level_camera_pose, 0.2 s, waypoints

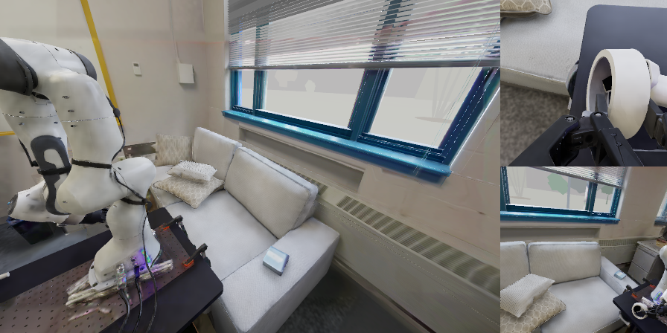R -584 610 614, 39 71 58, 78 8 -63, 36. Camera 1000, 2 44 90, 100 -4 0
R354652403539571558578508437036

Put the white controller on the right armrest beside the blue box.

R354652403540571558577508437000
